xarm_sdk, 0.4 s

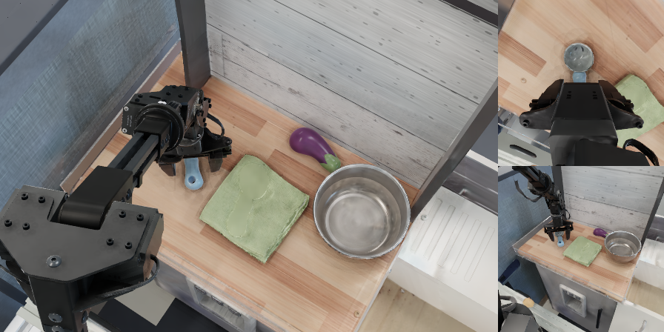R 311 127 32, 1 0 -100, 63 -77 0, 43. Camera 80 -108 778, 33 21 -92, 54 -84 0
arm.set_servo_cartesian([311.3, 127.2, 31.7, 179.9, -0.6, 39.2])
arm.set_gripper_position(709)

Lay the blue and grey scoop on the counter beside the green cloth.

arm.set_servo_cartesian([308.0, 125.8, 17.6, 180.0, 0.0, 39.4])
arm.set_gripper_position(0)
